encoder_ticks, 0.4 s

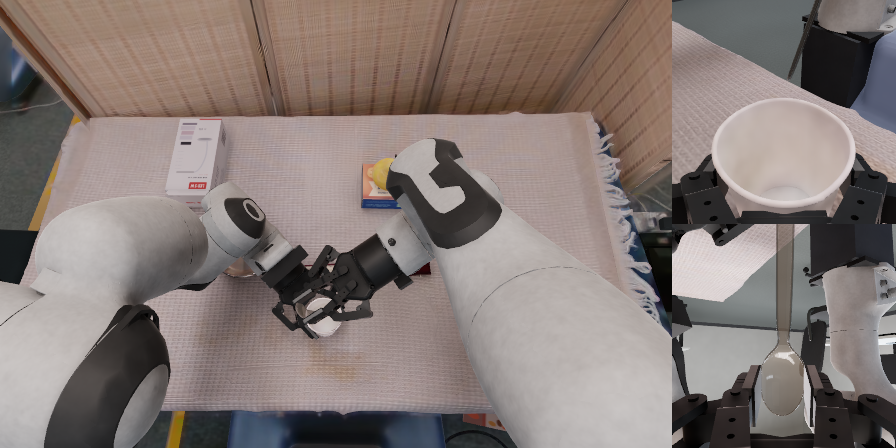R joints 21 13 -17 -127 57 85 -12, 377 -4 229, -53 78 -34, -82 -57 1, 26. L joints -19 36 8 -117 -57 97 113, 388 -22 59, -60 -69 -42, -76 66 0, 63. Camera 238 -72 873, 41 6 -91, 9 -100 -2
2287,2198,1860,601,2701,3019,1911,26,1835,2462,2135,721,1404,3149,3332,63

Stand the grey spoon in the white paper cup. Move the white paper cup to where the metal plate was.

2287,2198,1861,601,2700,3023,1911,0,1834,2454,2136,714,1405,3151,3330,63
